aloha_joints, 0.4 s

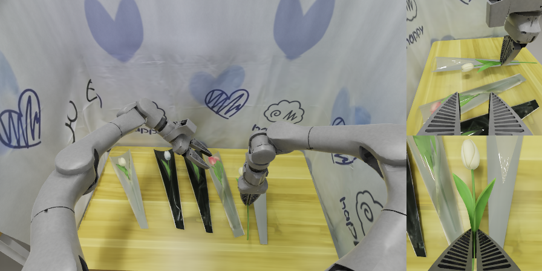R joints 48 -41 -136 -105 173 -31 -53, 454 -159 79, 3 0 -100, 1 -100 0, 4. L joints -15 31 97 -52 -50 2 -73, 596 4 162, -10 -71 -70, -99 13 0, 59. Camera -51 -7 937, 71 3 -70, 4 -100 -1
[-0.260, 0.540, 1.687, -0.912, -0.866, 0.035, -1.281, 0.49, 0.837, -0.712, -2.372, -1.839, 3.012, -0.549, -0.923, 0.03]

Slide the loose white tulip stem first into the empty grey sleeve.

[-0.260, 0.540, 1.687, -0.912, -0.866, 0.035, -1.281, 0.49, 0.865, -0.611, -2.349, -1.674, 2.844, -0.865, -0.768, 0.00]
